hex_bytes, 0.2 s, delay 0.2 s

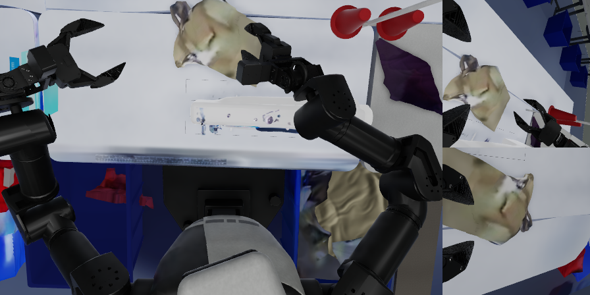R 64 990 90, -45 80 40, 12 -39 91, 56. L -245 866 72, 74 55 39, 46 1 -89, 91. Camera 1176, 0 98 -20, 100 0 0

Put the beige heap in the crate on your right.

8217F485D8547C878166D8027FA7FE800800800019
